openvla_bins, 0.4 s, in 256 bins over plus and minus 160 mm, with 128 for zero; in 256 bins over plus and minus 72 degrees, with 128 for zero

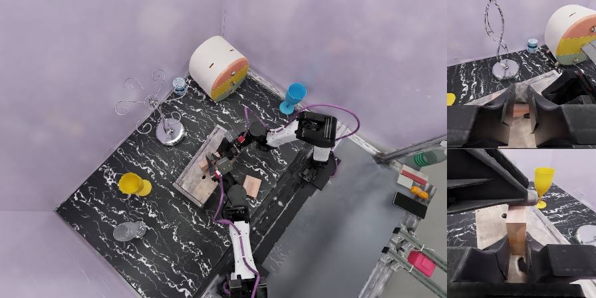R -35 42 916, -83 49 -25, -55 -81 23, 21. L -49 30 842, -53 -82 22, 85 -50 16, 22. Camera 1056, 1 -28 -96

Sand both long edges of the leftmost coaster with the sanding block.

128 128 128 128 128 128 0 110 145 121 129 121 109 0
